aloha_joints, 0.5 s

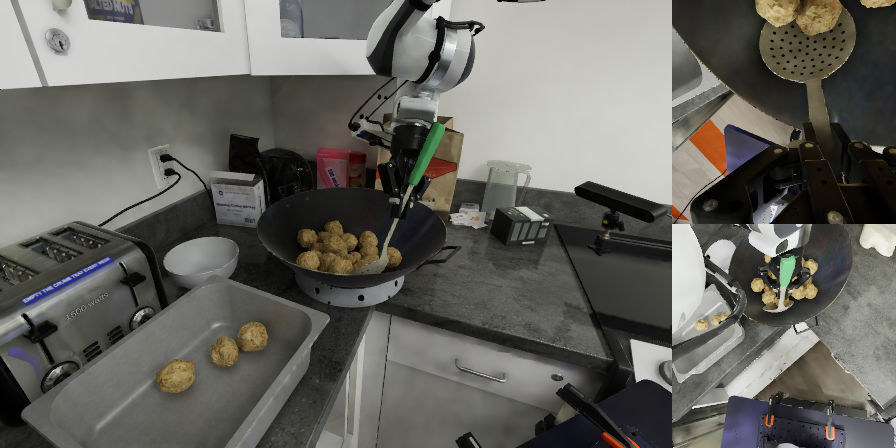R joints 11 20 -21 -107 22 98 151, 510 -5 222, -37 35 -86, 6 -92 -40, 17. Camera 47 362 492, 80 -39 -46, -44 -90 1
[0.184, 0.342, -0.370, -1.867, 0.388, 1.704, 2.630, 0.20]

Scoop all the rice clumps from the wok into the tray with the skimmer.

[0.158, 0.325, -0.363, -1.934, 0.504, 1.844, 2.510, 0.00]
